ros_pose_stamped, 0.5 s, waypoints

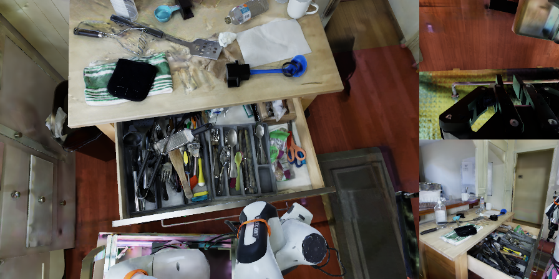R 143 -337 -81, 19 10 -98, -17 98 7, 23. Camera 123 -124 933, 31 0 -95, 2 -100 0
pose: {position: {x: 0.1434, y: -0.3372, z: -0.0812}, orientation: {x: -0.080, y: 0.991, z: 0.042, w: 0.102}}
gripper: {position: 0.0230}

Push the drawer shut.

pose: {position: {x: 0.1387, y: -0.3570, z: -0.1189}, orientation: {x: -0.084, y: 0.993, z: 0.009, w: 0.087}}
gripper: {position: 0.0228}
